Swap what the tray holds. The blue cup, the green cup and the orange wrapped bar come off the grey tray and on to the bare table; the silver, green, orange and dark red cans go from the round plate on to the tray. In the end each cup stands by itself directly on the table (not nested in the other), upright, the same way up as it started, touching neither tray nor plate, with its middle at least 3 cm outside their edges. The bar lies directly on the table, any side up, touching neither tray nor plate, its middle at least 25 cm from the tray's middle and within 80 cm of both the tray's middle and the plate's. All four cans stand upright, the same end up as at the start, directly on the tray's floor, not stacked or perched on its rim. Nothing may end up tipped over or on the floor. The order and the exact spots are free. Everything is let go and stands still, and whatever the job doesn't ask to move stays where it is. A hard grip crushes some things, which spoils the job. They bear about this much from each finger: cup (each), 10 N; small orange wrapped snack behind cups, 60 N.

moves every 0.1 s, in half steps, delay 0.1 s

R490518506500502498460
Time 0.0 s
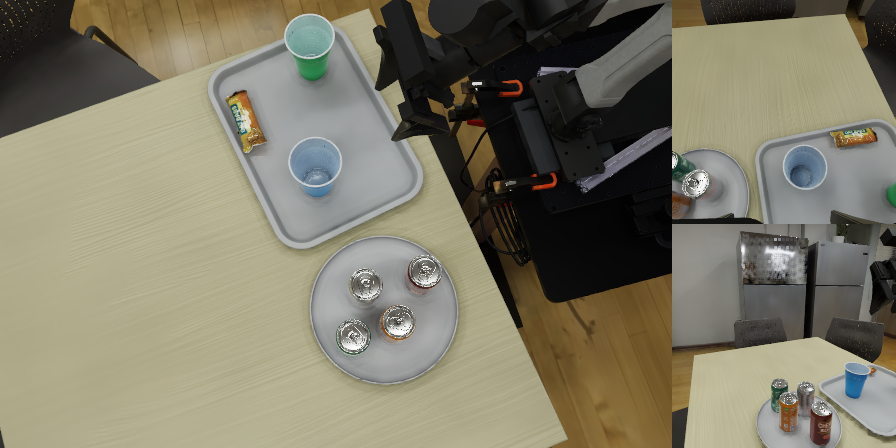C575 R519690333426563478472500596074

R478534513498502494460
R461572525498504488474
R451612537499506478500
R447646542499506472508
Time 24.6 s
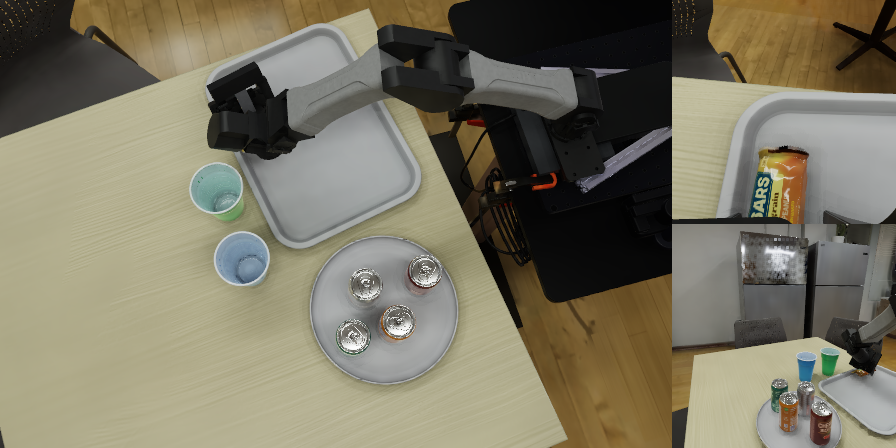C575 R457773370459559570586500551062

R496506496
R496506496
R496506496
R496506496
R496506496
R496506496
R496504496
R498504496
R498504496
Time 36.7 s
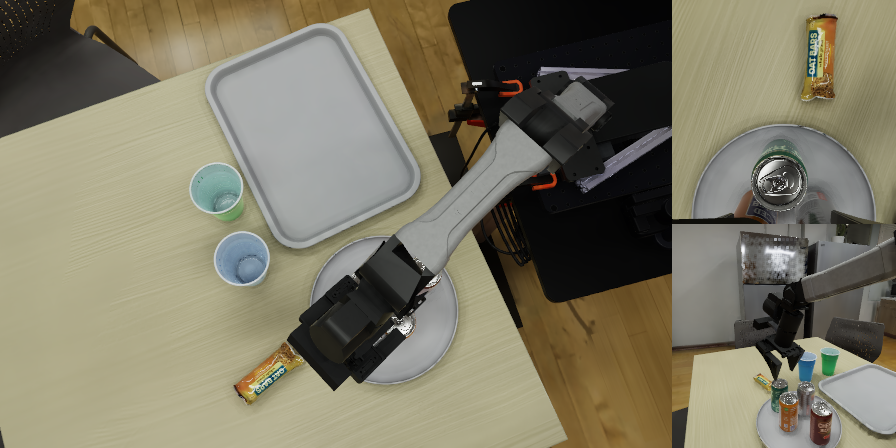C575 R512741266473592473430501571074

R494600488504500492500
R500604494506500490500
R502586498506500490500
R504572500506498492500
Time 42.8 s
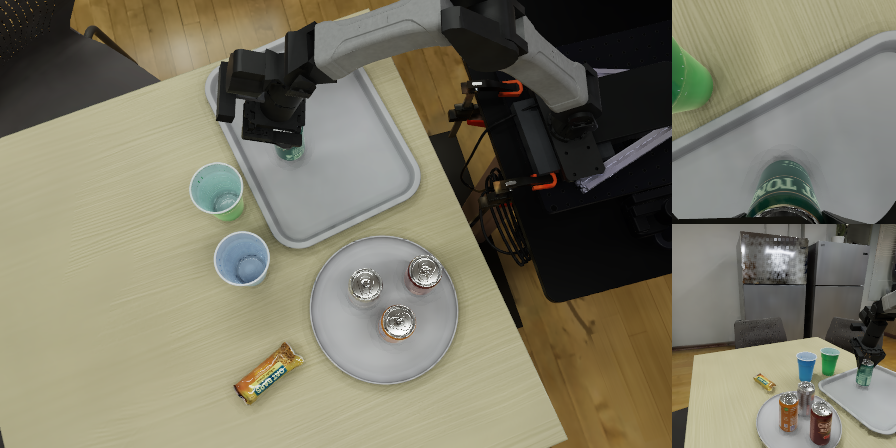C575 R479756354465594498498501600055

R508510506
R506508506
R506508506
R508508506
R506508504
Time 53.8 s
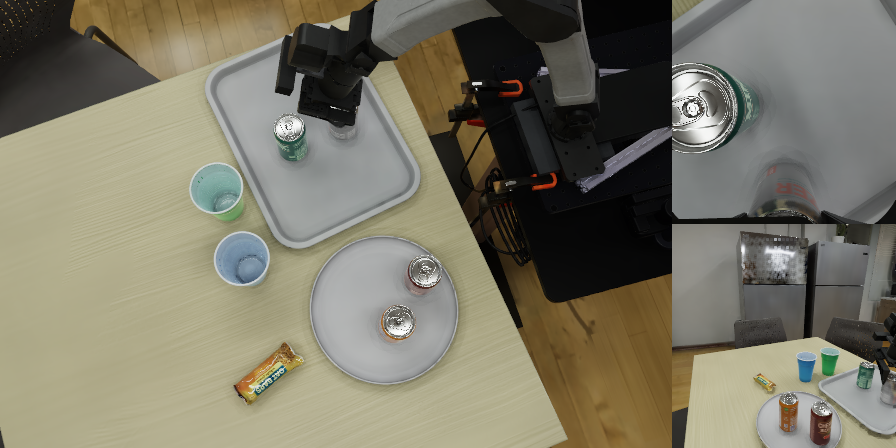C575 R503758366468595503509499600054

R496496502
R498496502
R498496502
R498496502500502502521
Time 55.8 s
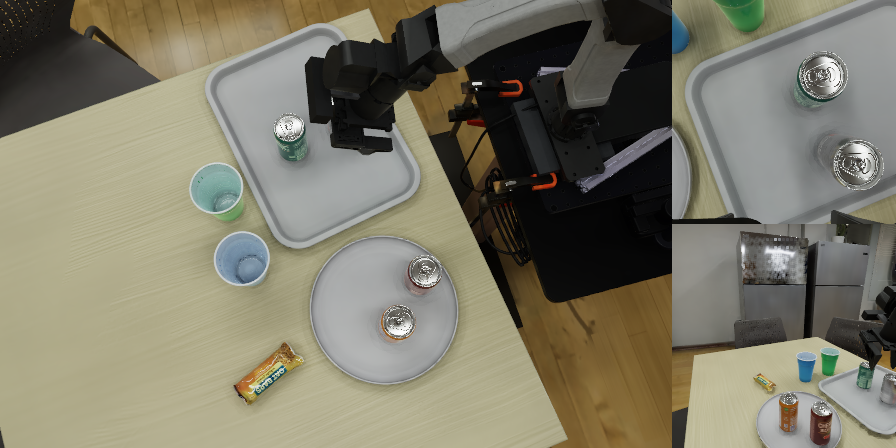C575 R515737344460591494485500599074

R586496367496454508500
R586496369496456506500
R588500371496458506500
R588502373496460506500
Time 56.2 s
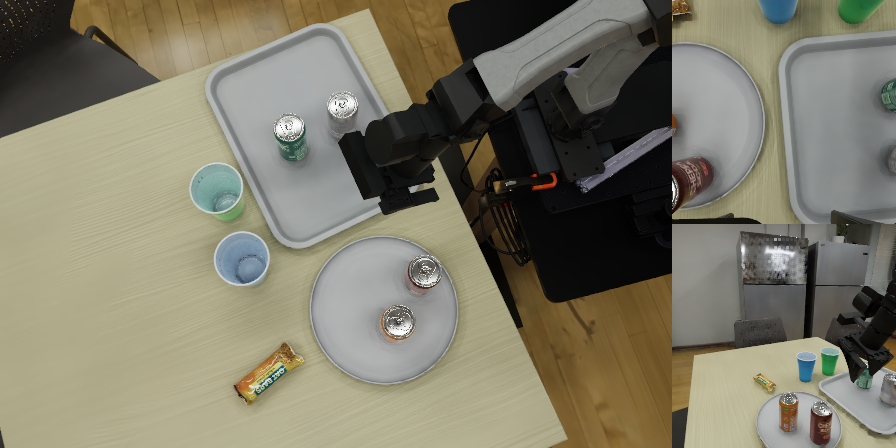C575 R528736320461590480456501590074

R584510387498466504500
R575518400502470502500
R552534438506482498500
R533550467508492494500
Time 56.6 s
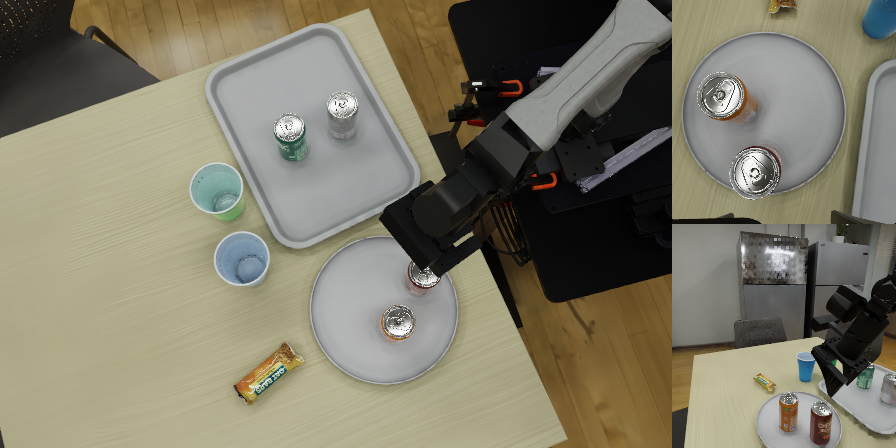C575 R541737300466589470436502577074

R514536488506500496500
R508518500
R506508502
R506506500
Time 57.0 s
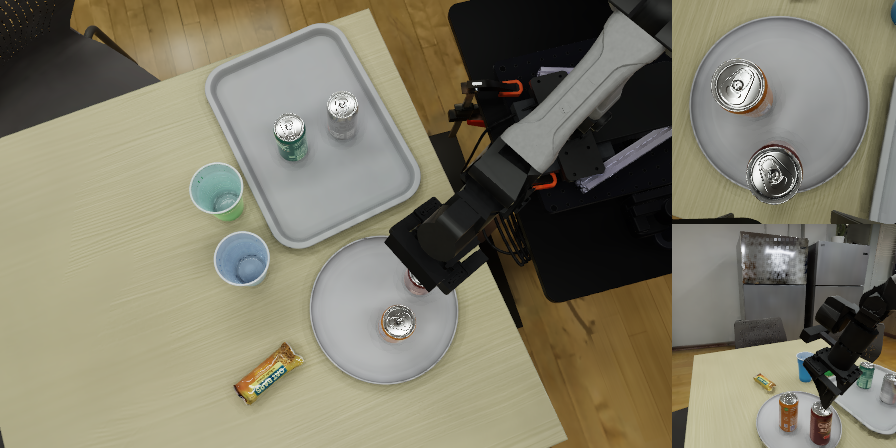C575 R543741297469591471434501575074

R506506500
R506506500
R506506502
R508508506
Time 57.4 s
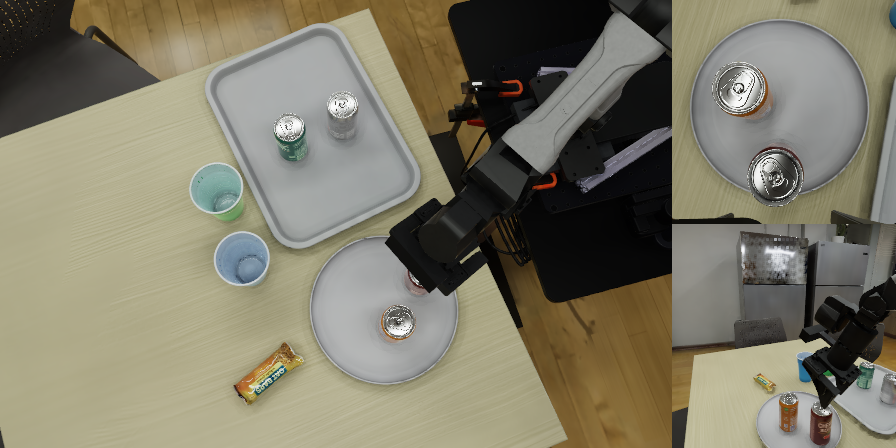C575 R543741296468590471435501576074

R506506506
R504502502
hold
hold
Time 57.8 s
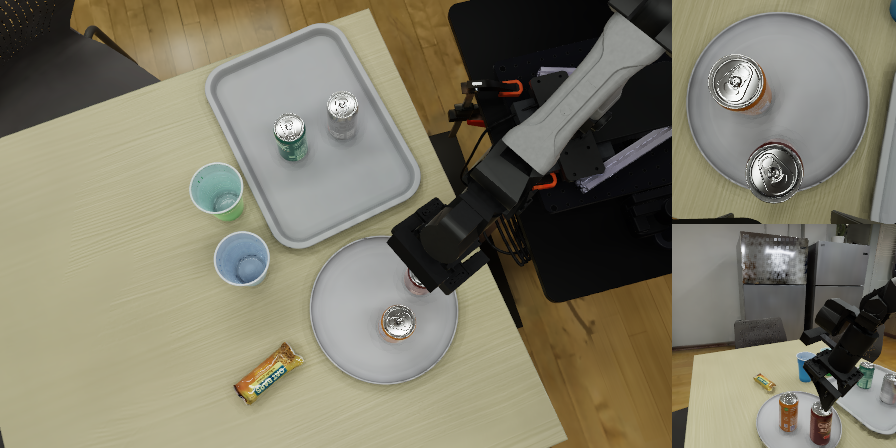C575 R544743297468591473435500576074

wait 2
R488510486496498504500
R479524471492498504500
R479548469
R487572478502498494500
R496572486506496492500
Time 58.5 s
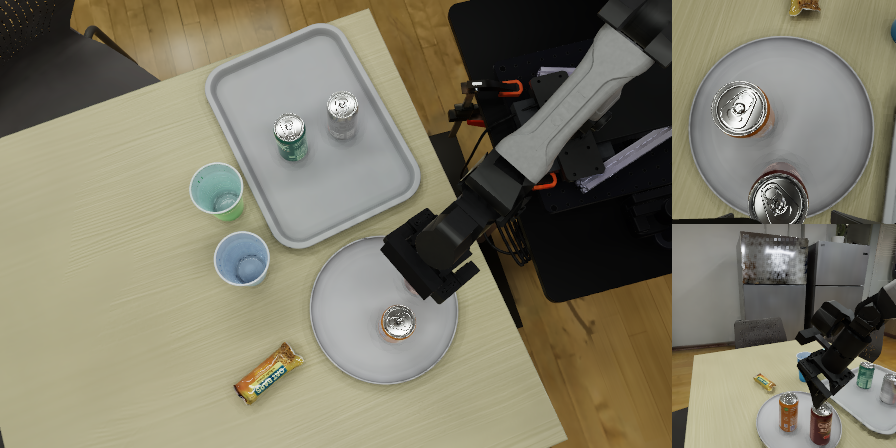C575 R539746292464588468435501576074

R502566494506498490500
R504552498506498490500
R504542500504498492500
R504526500502498494500
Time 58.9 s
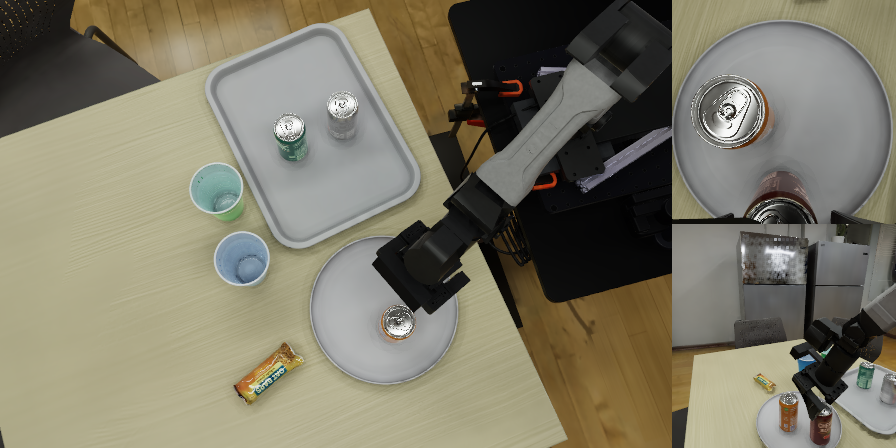C575 R539755291467590471435501576074

R504514498
R504512500
R504512500
R504512500
R504512500
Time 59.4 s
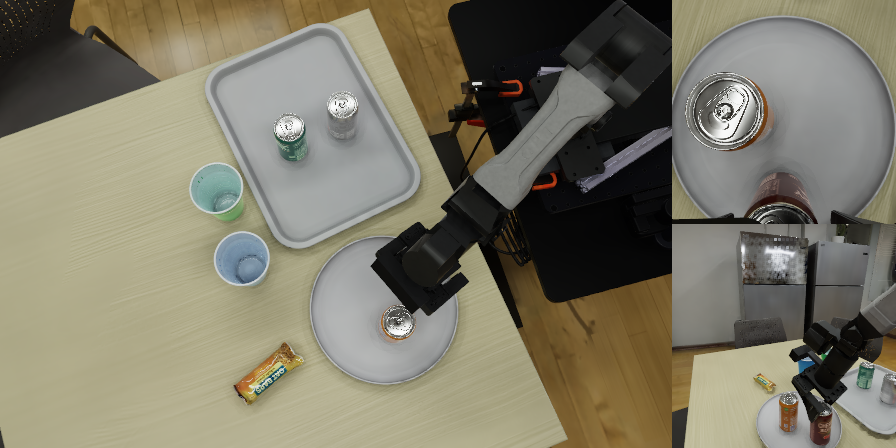C575 R538756291467590471435501576074

R504508500
R502504500
hold
hold
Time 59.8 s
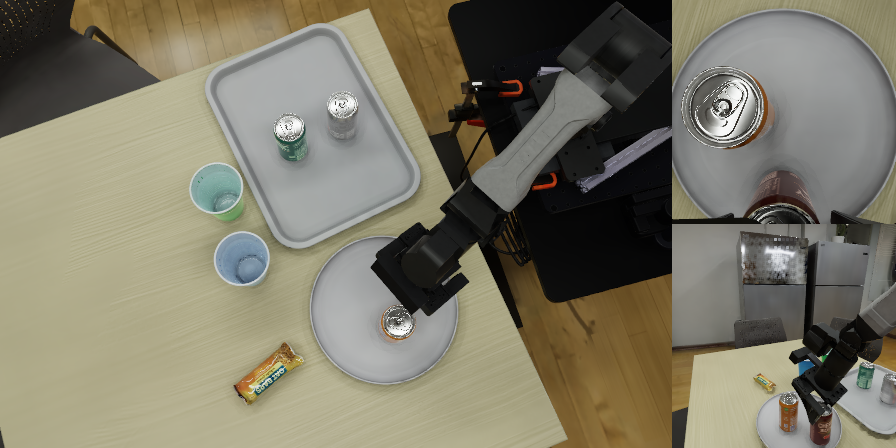C575 R539757291468590471435501576074

R498500500500500500463
R498500500500500500463
R498500500500500500478
R498500500500500500484
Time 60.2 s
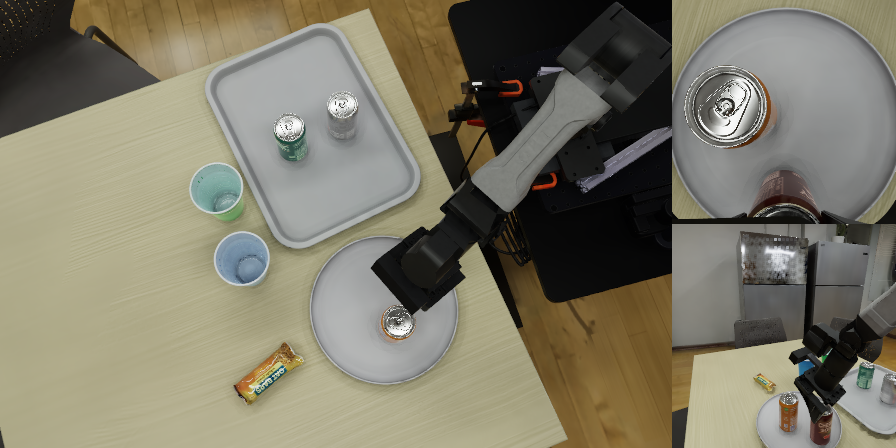C575 R539758291469591471434502575054

R498500500500500500483
R498500500500500500483
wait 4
R498466498496500504490
R498430500492500508490
R479402535488512514490
R450380564481524521490
R425402606485536522490
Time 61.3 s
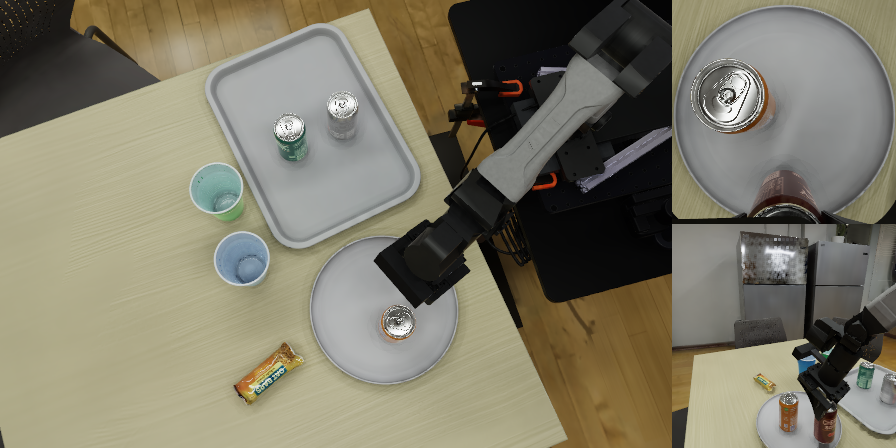C575 R539751294468590470436503577054

R422442638496542514490
R431478652504544504490
R437488652504542502490
R438490636502538504490
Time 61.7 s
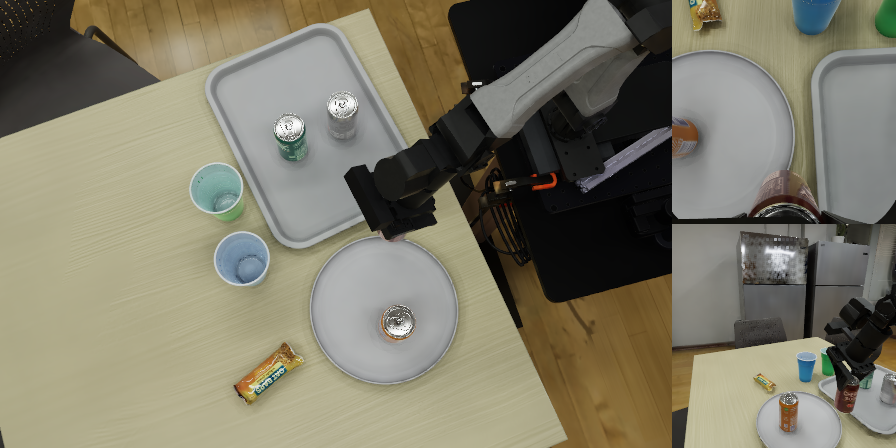C575 R525744316456587478459502591054

R440494626502534504490
R449516600504528500490
R454536579502522498490
R459540545502512498490
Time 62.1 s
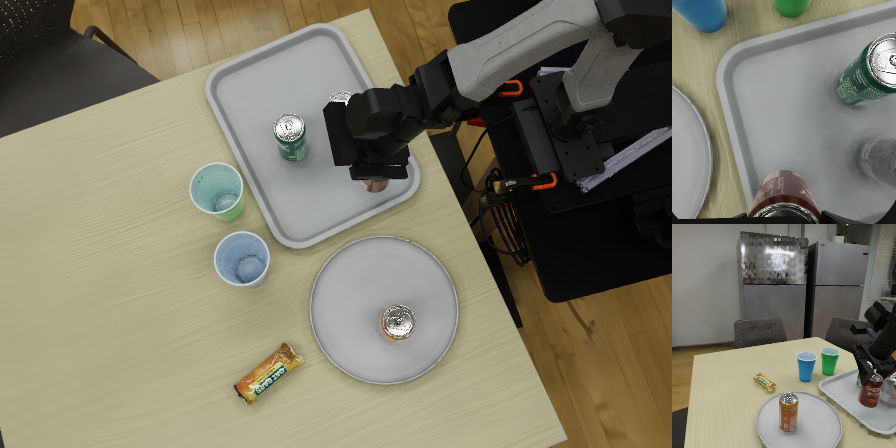C575 R518748337456589491480500598054

R465536523500506500490
R470522507500502502490
R472510501500500504490
R472496501500500506490
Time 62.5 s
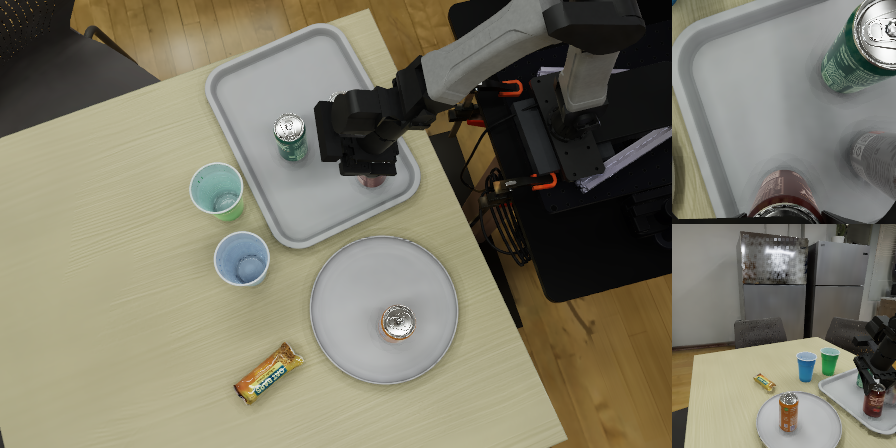C575 R516758342460592494484500599054

R480494501
R486494502
R488494504
R488494504
R488494504
R488494504
R488494504
R488494504
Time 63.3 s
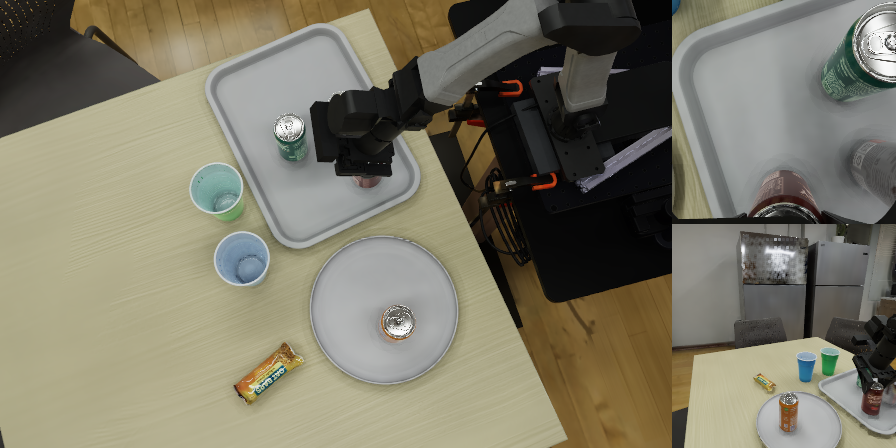C575 R514758341459591494484500599054

R490494502
R494494500
R494494500
R496496500
R496494500500500502521
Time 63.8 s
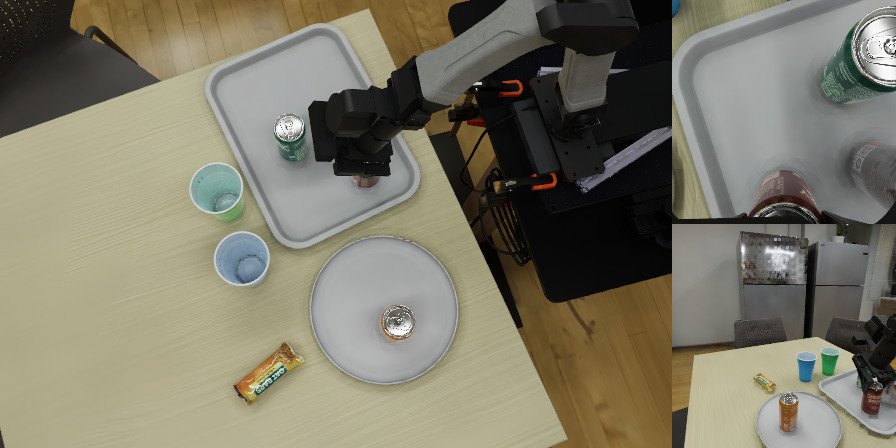C575 R514758342459591493484500599054

R496494500500500502521
R496496500500500502517
hold
R504500500
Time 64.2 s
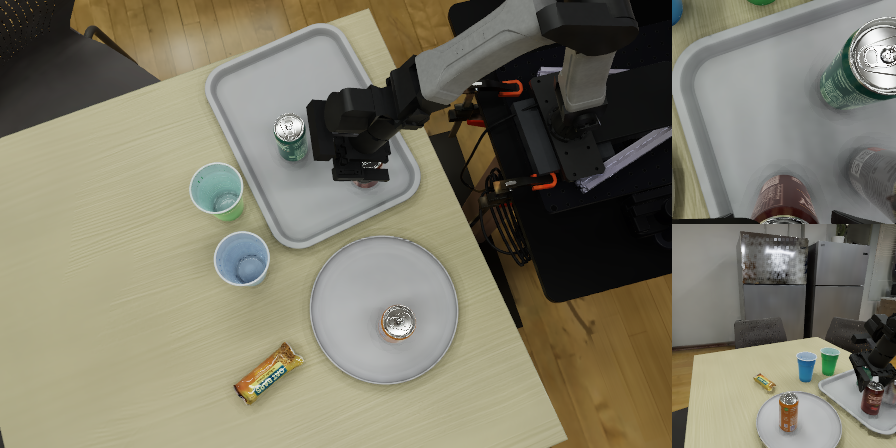C575 R512757341458590493484500599075

R506500500
R504500500
R504468500498500506500
R504436500498500510500
R510394484498496514500
R511374466496492516500
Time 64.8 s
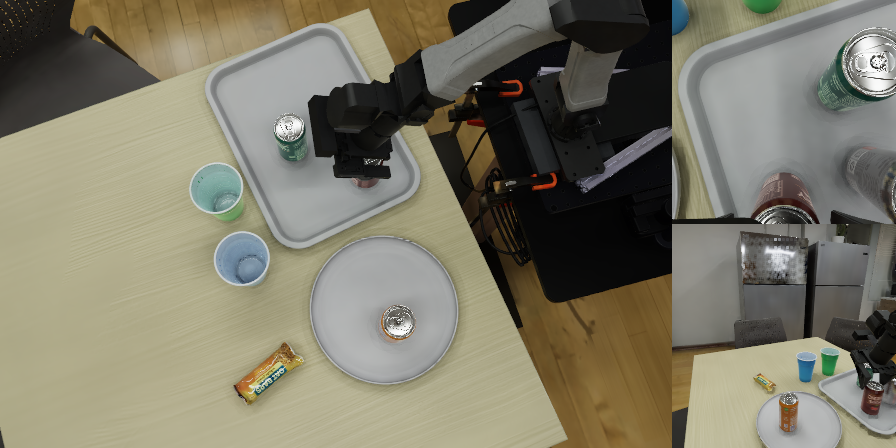C575 R513752342456590493484500599074

R517400418496480512500
R522430373496468508500
R539470347498462500500
R547490347500464496500
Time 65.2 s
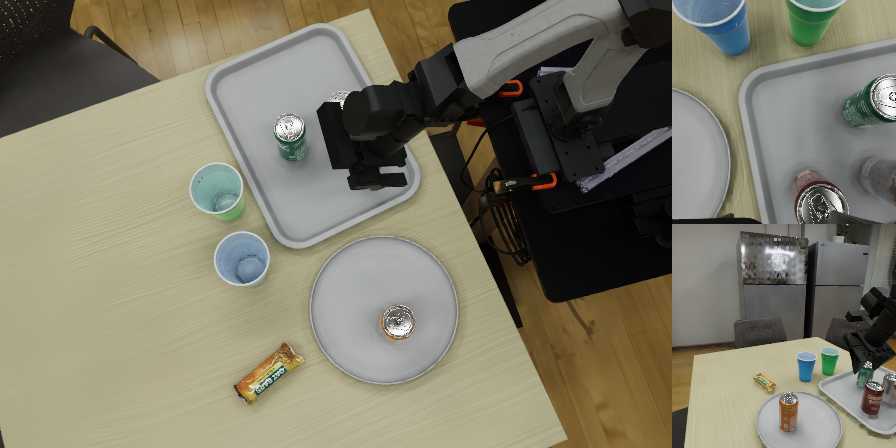C575 R516737328453587485469500595074

R545496351500468496500
R545504353502470494500
R546510355504470492500
R546510355504470494500
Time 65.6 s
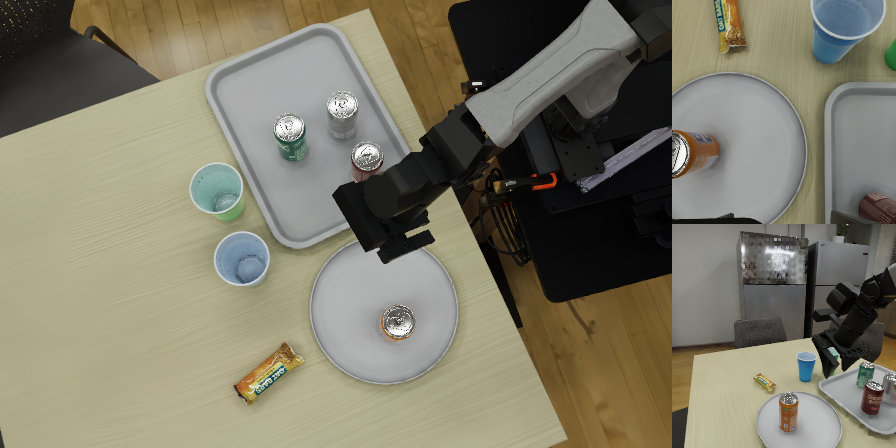C575 R523735302458587473447501585074

R542516367504472494500
R540524379506474494500
R531538419510484492500
R524548451510490490500
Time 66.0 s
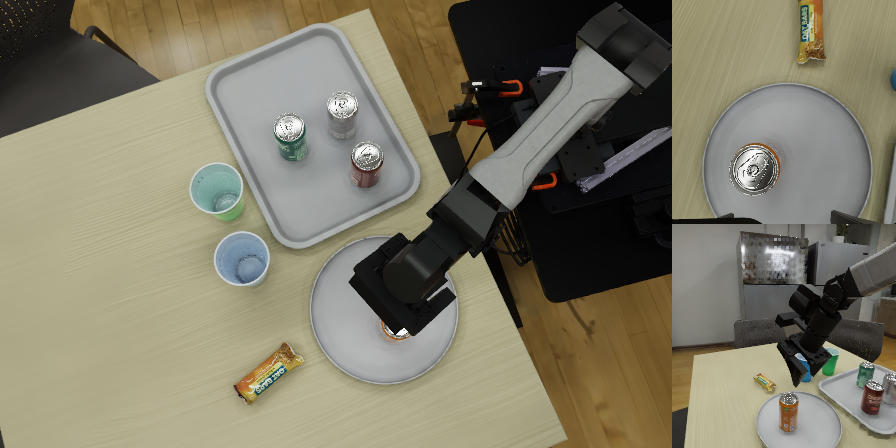C575 R529737279466588467432501573074

R515538480508498492500
R508524494506502494500
R506510498
R504508498
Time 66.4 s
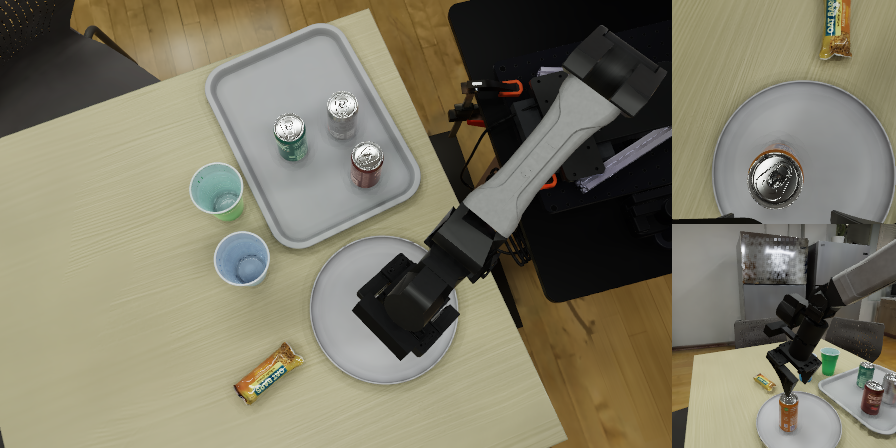C575 R531741275469590469429500571074

R506510498
R506510498
R506508500
R506506498
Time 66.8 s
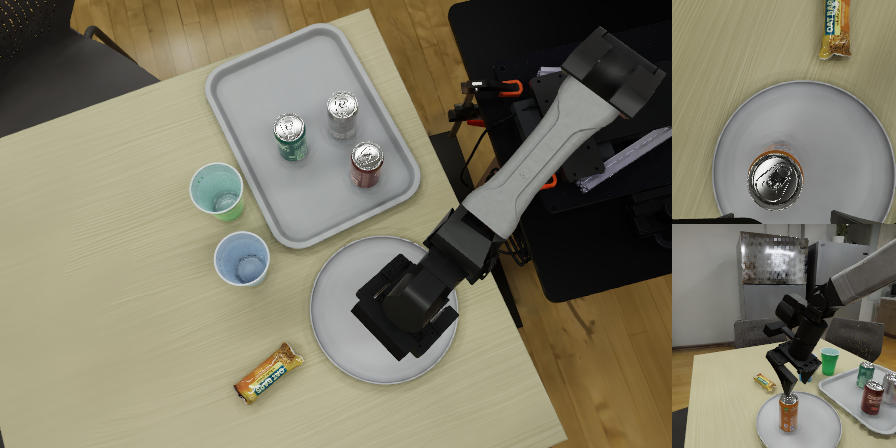C575 R531741275469590470430500571074

R504502498
hold
hold
hold
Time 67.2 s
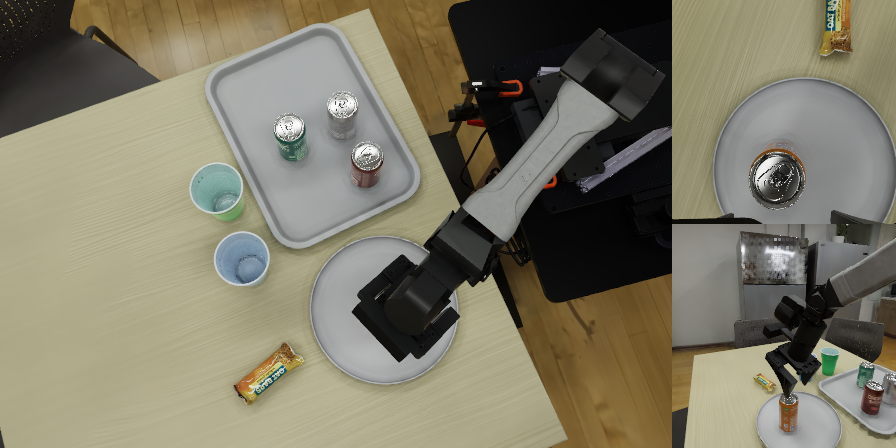C575 R532742275470591470430500572074

hold
R492516488498498502500
R485530476494498504500
R481550471494498504500
R483560475
R492562486500498498500
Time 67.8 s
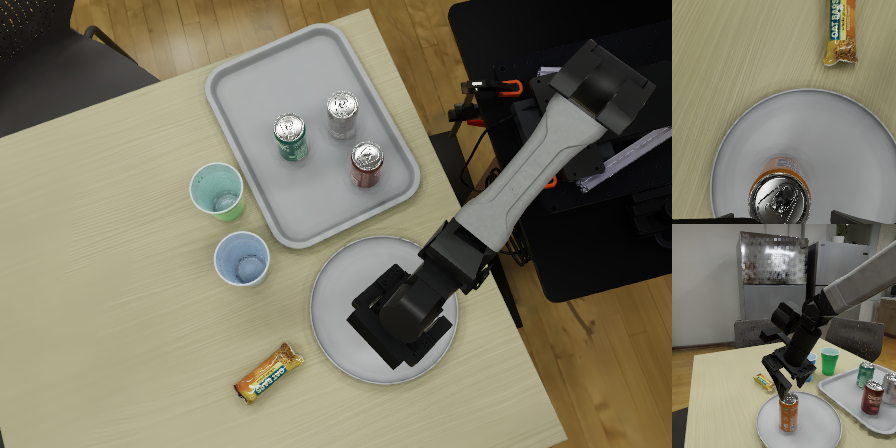C575 R529747271468589468430501572074

R496558494502498496500
R498540494
R498528494
R498514494
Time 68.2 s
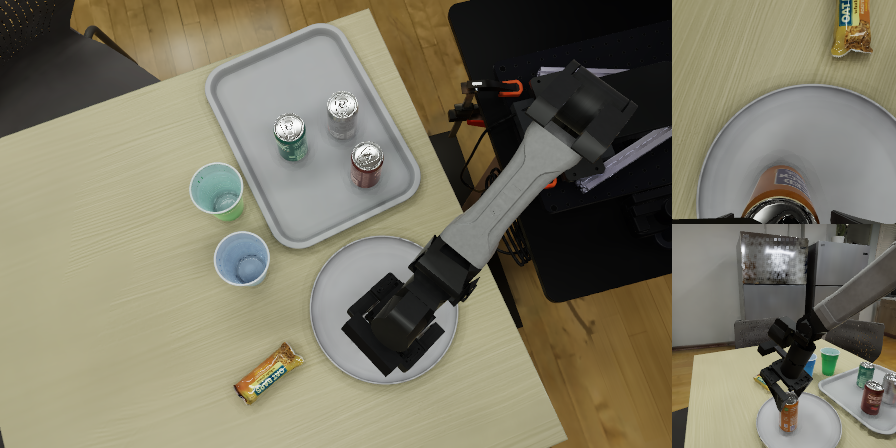C575 R528756270470590470430500572074

R500506496
R502504498
R502504498
R502504498
R502504498
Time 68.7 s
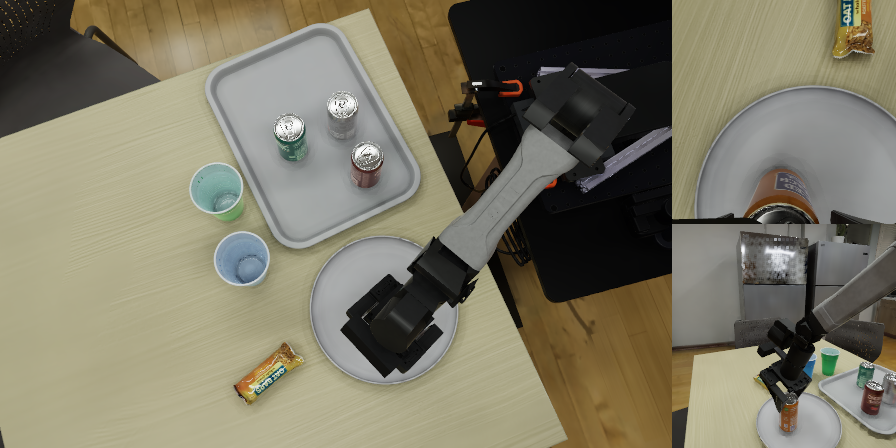C575 R528757270469590469430500572074

R504506502
R506506502
R506506504
R506506506
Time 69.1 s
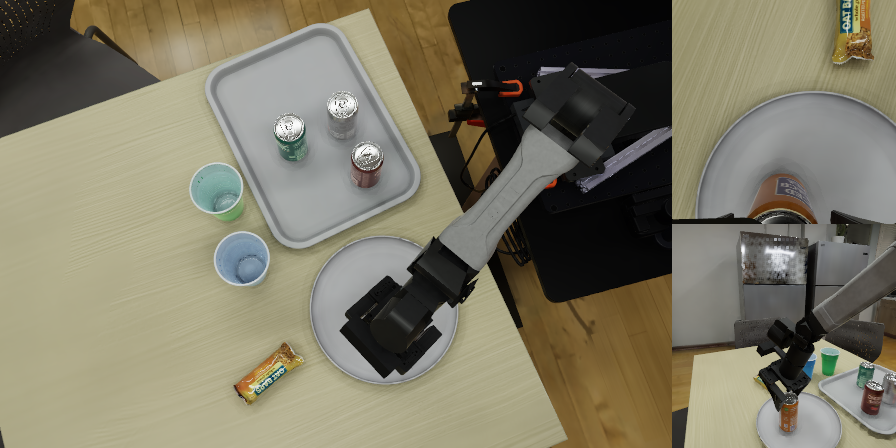C575 R527757269468589468430500572074

R506506506
R504504504
hold
hold
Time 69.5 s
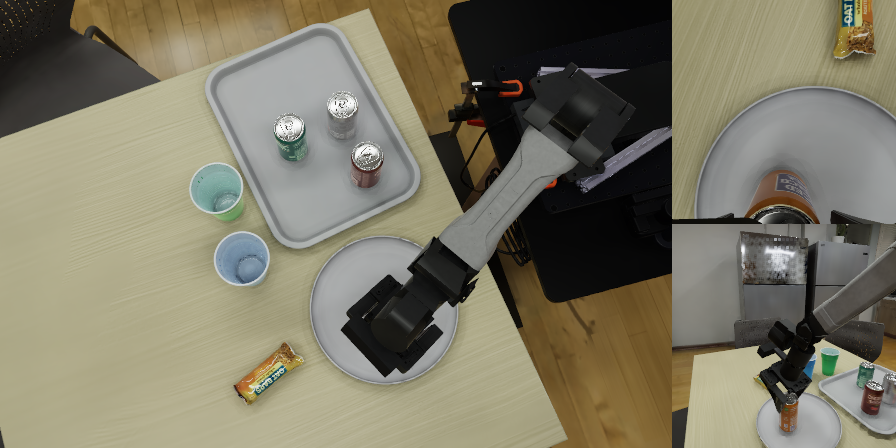C575 R528758270469590469430501571074

hold
R500500502502500500463
R500500502502500500463
R500500502502500500478
R498500502502500500484
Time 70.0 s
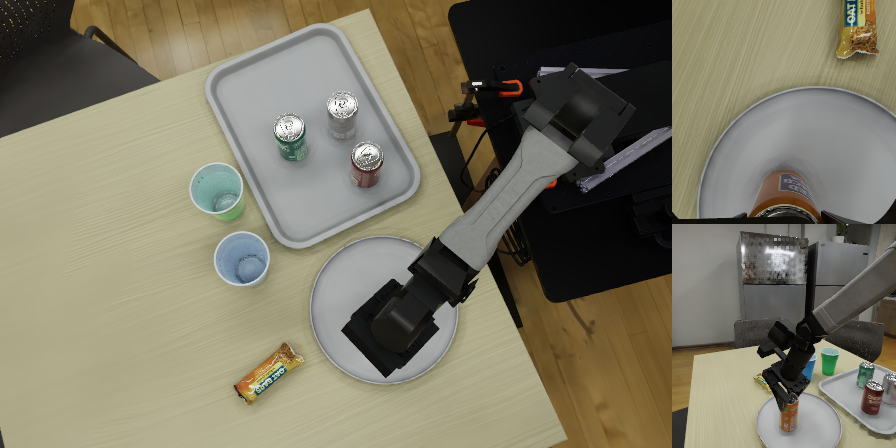C575 R528758269470590468430501571054

R498500502502500500484
R498500502502500500484
hold
hold
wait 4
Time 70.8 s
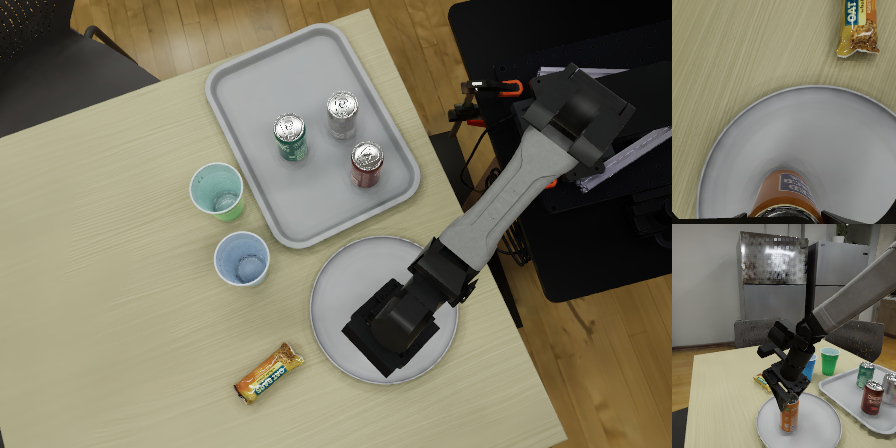C575 R528758270470590469430501571054

R496466500496500504490
R496430500494500506490
R473404533490510510490
R444376560484520515490
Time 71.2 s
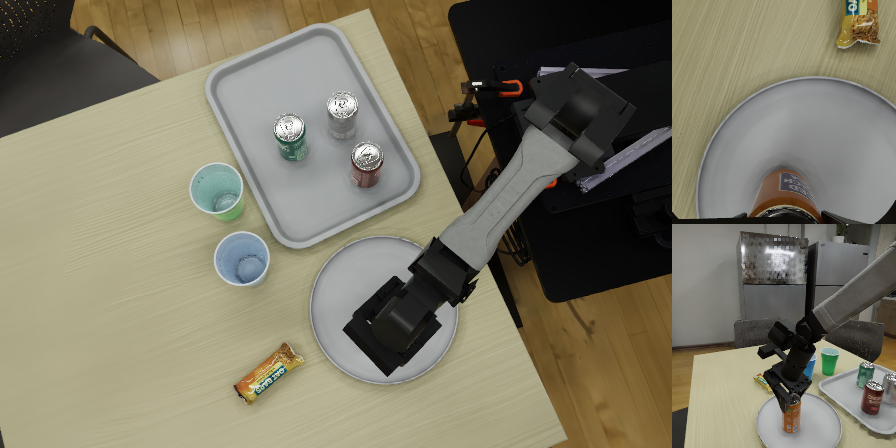C575 R530757272472592472430501571054

R411382591479530521490
R398410623485536518490
R404448637492536512490
R414470637496534508490
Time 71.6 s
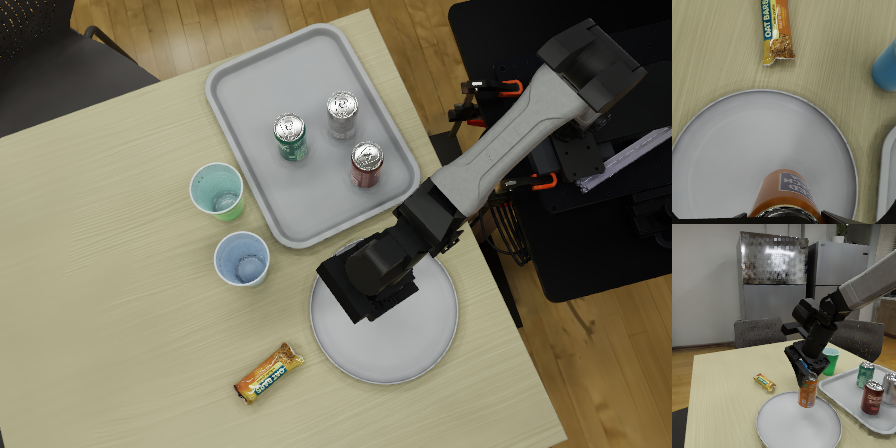C575 R517745288463589473443501582054

R418470634496532508490
R414462627494532510490
R416470619494530510490
R417476611494528508490
